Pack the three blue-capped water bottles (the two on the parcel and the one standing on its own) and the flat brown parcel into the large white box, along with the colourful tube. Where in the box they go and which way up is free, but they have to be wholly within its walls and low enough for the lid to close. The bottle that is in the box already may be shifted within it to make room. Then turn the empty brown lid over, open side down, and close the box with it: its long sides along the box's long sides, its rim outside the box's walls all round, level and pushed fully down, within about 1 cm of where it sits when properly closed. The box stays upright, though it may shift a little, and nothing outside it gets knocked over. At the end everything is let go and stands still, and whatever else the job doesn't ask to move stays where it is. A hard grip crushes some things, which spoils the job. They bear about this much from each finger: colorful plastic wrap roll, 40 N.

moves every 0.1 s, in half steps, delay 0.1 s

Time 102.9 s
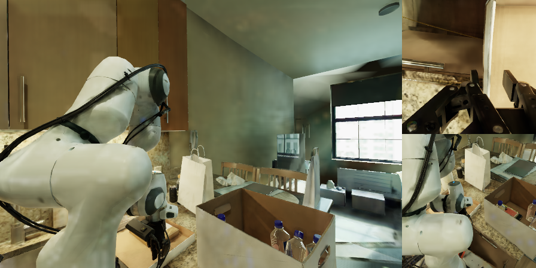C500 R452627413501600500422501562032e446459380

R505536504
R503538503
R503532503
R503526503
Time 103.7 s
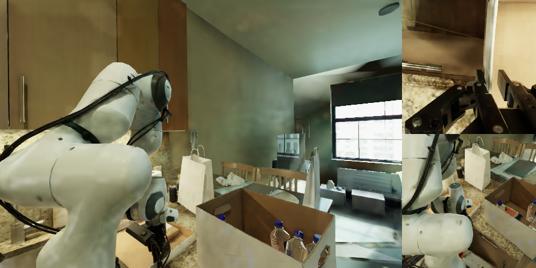C500 R452631413500600500422500563009e447463383

R501510503500500500491
R500508504500500500494
R500508504500500500494
R500508504500500500494
R500508504
R500508504
R500508504
R500508504
R500508504
R500508504
R500508504
R500508504
R500508504
R500508504
R500508504
R500508504
R500508504
R500508504
R500508504
R500508504
R500508504
R500500504
R500494504
R503488499
R507484494
R522486477500506500494
R536486460500510500494
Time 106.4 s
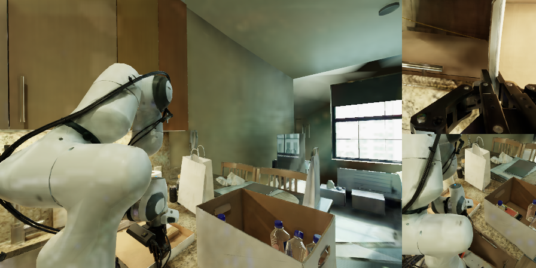C500 R453631413500600500422500563006e449463383

R553488438500514500494
R559488426500516500494
R550488426500514500494
R540488433498510499494
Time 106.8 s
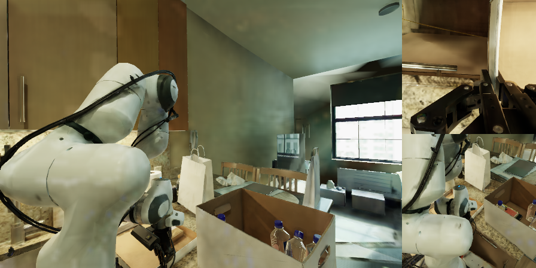C500 R461631407500600501427500568006e454463383

R530490441
R522490448
R518490456
R517490459
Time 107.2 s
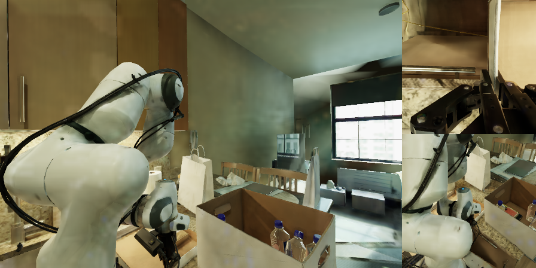C500 R465631402501600501429500570006e458463382

R516490461
R515492463
R515492463
R517492464
